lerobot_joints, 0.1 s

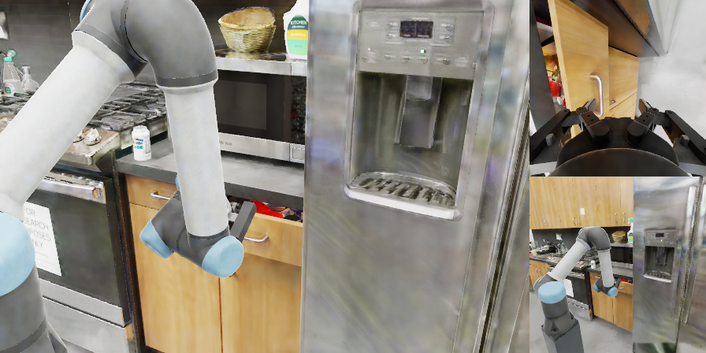R joints -191 -41 126 -207 -80 75, 597 66 -95, 56 7 -83, -82 -10 -56, 85. Camera -221 -554 496, 78 51 -37, 55 -84 0
{"j1.pos": -191.0, "j2.pos": -41.2, "j3.pos": 125.7, "j4.pos": -207.1, "j5.pos": -79.9, "j6.pos": 75.1, "grip.pos": 100}

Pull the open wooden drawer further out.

{"j1.pos": -190.4, "j2.pos": -37.6, "j3.pos": 122.5, "j4.pos": -207.9, "j5.pos": -80.4, "j6.pos": 75.6, "grip.pos": 100}
